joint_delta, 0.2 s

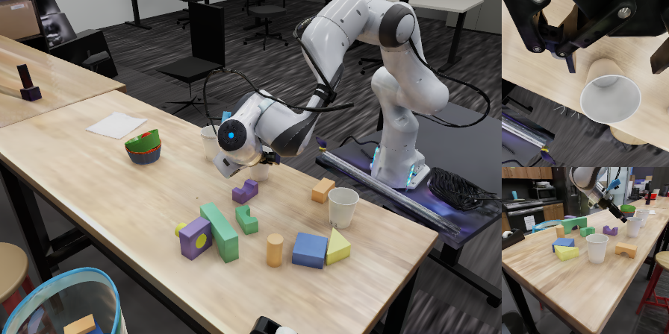R joints -3 27 1 -98 -30 86 -33, 488 -153 89, -60 -48 -65, 64 -77 -2, 89. Camera 1161 683 745, -52 -67 -53, -79 62 0

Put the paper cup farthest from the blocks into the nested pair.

R486477496441495554512500
